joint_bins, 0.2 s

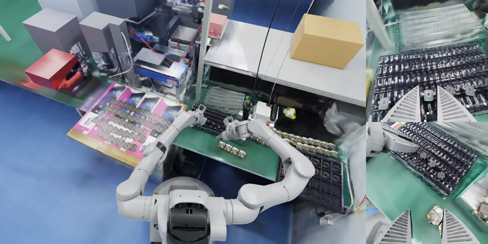R joints 5 -73 -77 -113 121 -59 -40, 547 -239 167, 39 15 -91, 34 -94 -1, 58. L joints 16 -4 43 -56 -42 60 14, 729 -120 120, 57 -32 -76, -51 -86 -2, 29. Camera -145 30 1332, 57 0 -82, 3 -100 2

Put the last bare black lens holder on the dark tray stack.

128 128 128 128 128 128 128 128 140 146 115 85 118 154 139 64
